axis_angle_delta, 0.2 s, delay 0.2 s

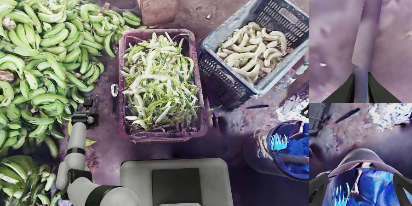R 341 -529 341, 17 -8 -98, -37 -93 1, 89. L 411 419 13, 21 2 -98, 0 -100 -2, 17. Camera 177 114 1032, 31 -3 -95, -2 -100 3

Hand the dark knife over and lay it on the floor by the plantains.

right rotation: -0.40 -0.04 0.92 0.1; gripper: 9.0
left position: 0.2 0.0 0.0; rotation: -0.27 -0.73 -0.63 0.1; gripper: 0.0
